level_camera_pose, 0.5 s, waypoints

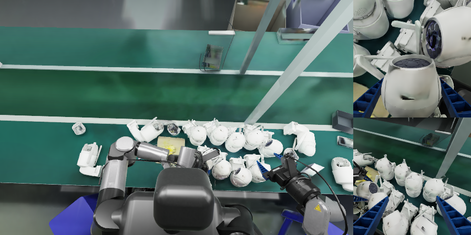R 403 886 205, -31 58 76, 92 -2 39, 86. L 149 1096 235, 45 87 20, 41 0 -91, 90. Camera 1243, 0 91 42, 100 0 0
R601721301469558576592498539086 L537774309545587520541500409090

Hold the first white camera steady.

R579706336435551556562492578085 L521751308570571510547466419049
